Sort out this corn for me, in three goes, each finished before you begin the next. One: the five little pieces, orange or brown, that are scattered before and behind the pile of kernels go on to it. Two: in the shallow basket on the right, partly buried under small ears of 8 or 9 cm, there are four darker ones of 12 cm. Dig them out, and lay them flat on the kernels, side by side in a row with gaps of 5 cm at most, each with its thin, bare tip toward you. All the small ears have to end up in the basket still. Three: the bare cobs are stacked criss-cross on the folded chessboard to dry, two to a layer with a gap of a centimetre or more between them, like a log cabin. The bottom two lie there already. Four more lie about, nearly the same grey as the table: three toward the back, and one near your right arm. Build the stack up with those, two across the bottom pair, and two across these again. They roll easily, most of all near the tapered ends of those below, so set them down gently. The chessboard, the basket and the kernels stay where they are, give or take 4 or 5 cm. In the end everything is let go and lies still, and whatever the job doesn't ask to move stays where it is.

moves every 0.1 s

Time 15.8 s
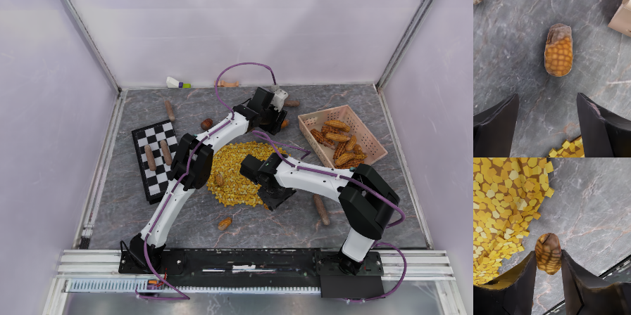C560 R522726336519597514559500419025 L531728418553569549572493431056

R507490538499520500490 L539488528521516492500
R506495535499519501490 L530485518516512493500
R505496530500517501490 L523481512512509493500
R503495520500513501490 L517480506509506494500
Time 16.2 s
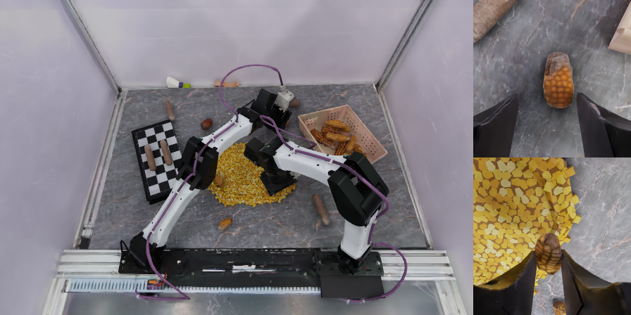C560 R524727349522597509542499409025 L537731424559563551565500424056

R500498513501511502490 L516478505507505494500
R499500510501510502490 L515479505507505493500
R499502509501510502490 L515479505507504493500
R498502508501508502490 L512485503505504495500
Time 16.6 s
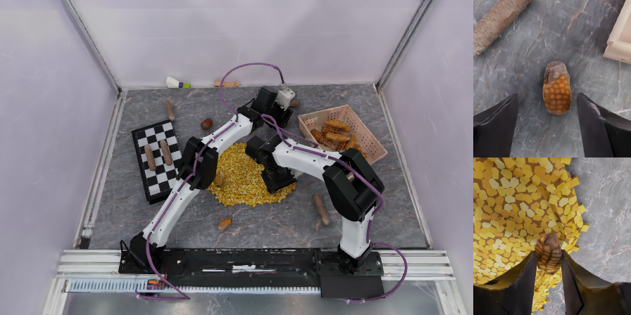C560 R525730351524597507535498406025 L539728425562559551563501423056

R497502506502506503490 L509489502504503496500
R496501505502505503490 L505492501502502498500
R496500503502504503490 L502494502
R498502501501503502490 L500496502
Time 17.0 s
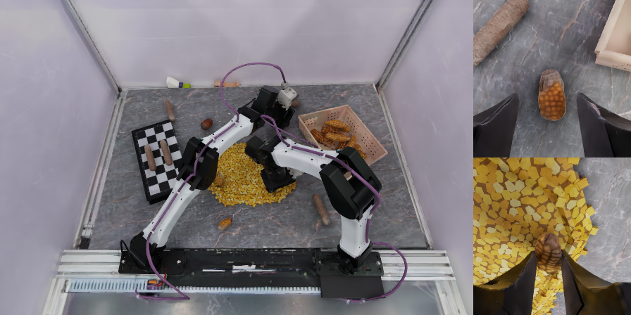C560 R524732353523597508533500406025 L541726425565557551561501421056

R500504500500503502490 L499497502
L499497502
hold
R499496500
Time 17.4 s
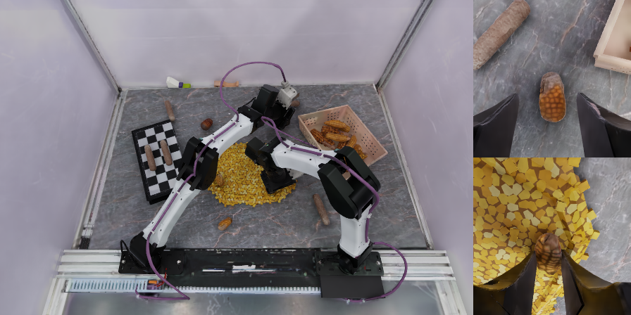C560 R524734352523597508533499405025 L541725425565556551561501421056

R499496500 L498502500
R499496500 L498503500
R499496500 L498503499
R499496500 L498503499
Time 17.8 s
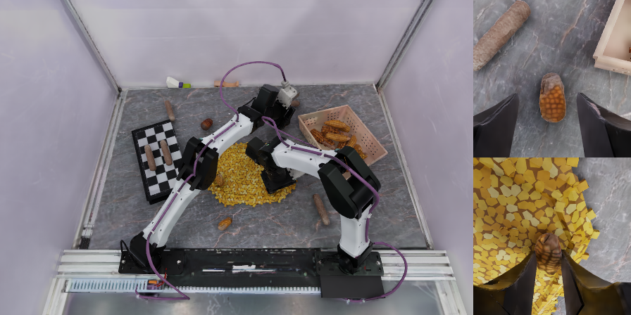C560 R524734352523597507531499405025 L541725425565555552561501421056

R499496500 L498503499
R499496500 L498503499
R499496500 L498503499
R499496500 L499503499
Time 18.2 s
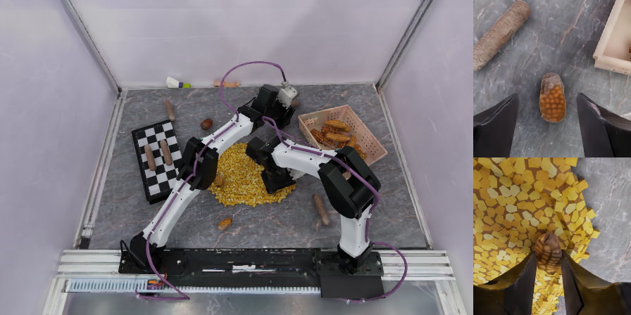C560 R524734352523597506530499405025 L541725425565555552561501421056

R499496500 L499503499
R499496500 L499503499
R500496500 L499502499
R500498500
hold
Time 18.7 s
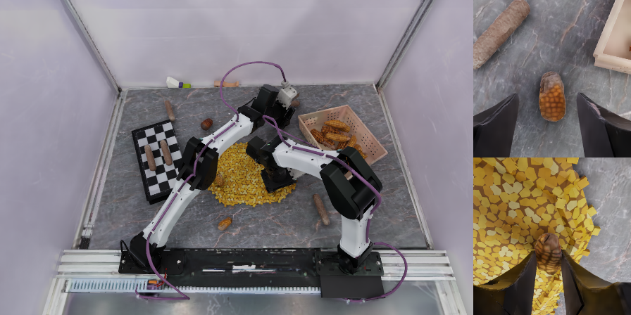C560 R524733353522597507530501405025 L541725425565556551561501421056

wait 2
L498506498499499500500
L496510496499497500500
L495515495498496501500
L496511496499496500500
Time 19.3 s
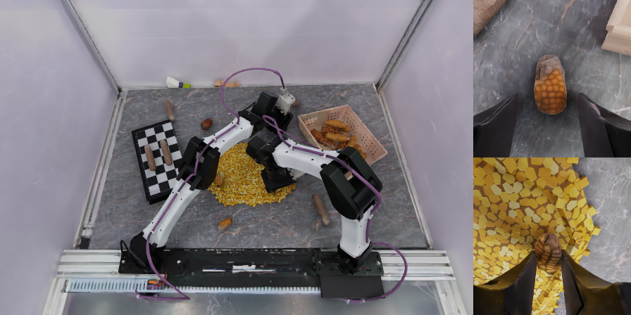C560 R524733353522597507530501405025 L538734423562561549562500422056

L502495501503496497500
L504493502503496497500
L502497500502497498500
L501500498
